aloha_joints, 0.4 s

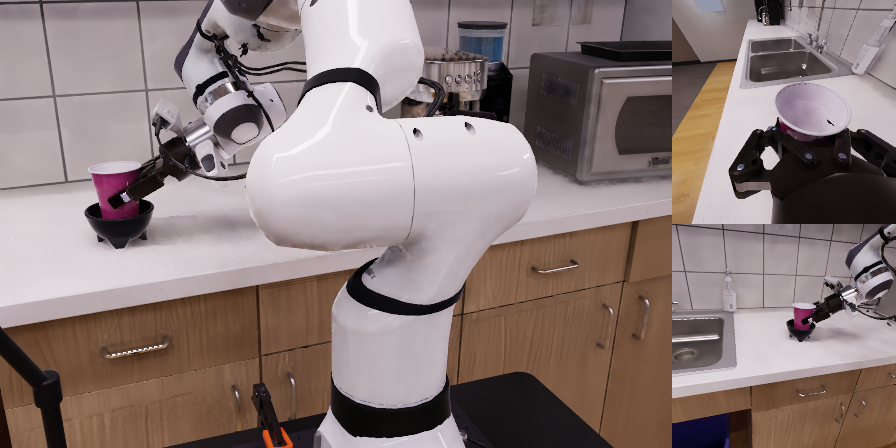R joints -7 46 12 -88 68 123 54, 728 216 275, 15 86 -48, 98 -17 0, 76. Camera -532 246 666, 88 -32 -35, -34 -94 0
[-0.118, 0.807, 0.206, -1.530, 1.182, 2.141, 0.937, 0.87]

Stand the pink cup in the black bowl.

[-0.123, 0.835, 0.219, -1.521, 1.224, 2.178, 0.883, 0.87]
